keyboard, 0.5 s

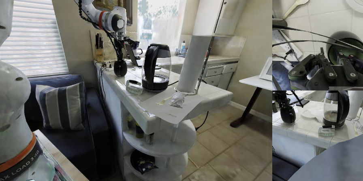R -128 158 883, -7 98 19, 32 21 -93, 30. Camera 579, 1 42 91, 100 -2 0

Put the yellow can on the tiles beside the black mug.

> a24 r27 s87 e8 l16 z46
